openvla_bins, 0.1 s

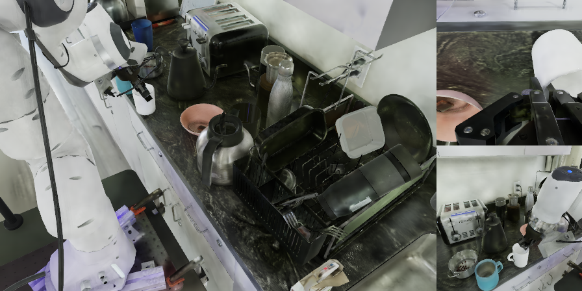R -234 -161 1123, 29 53 80, -51 -62 60, 8. Camera 775, 0 -70 -71

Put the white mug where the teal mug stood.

128 129 129 129 128 128 1
